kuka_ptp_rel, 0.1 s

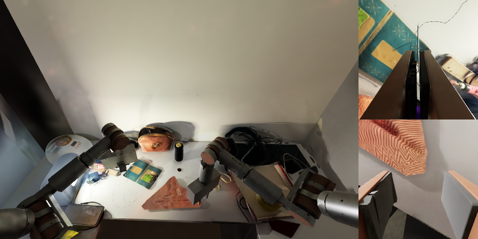R joints -54 88 52 -74 25 101 11, 519 -106 59, -1 0 -100, 61 -79 -1, 39. L joints -118 -89 122 -84 -11 102 117, 651 263 95, 11 3 -99, -33 94 -1, 3. Torso joints 581. Base. Camera 151 1 810, 78 -1 -63, 0 -100 1

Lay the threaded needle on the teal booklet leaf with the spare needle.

R: PTP_REL {A1 -0.01, A2 -1.17, A3 0.16, A4 -3.06, A5 0.95, A6 2.17, A7 0.68}
R: GRIP(37.7)
L: PTP_REL {A1 -4.70, A2 -2.05, A3 -1.14, A4 11.69, A5 -1.79, A6 -4.74, A7 -2.47}
L: GRIP(0.0)
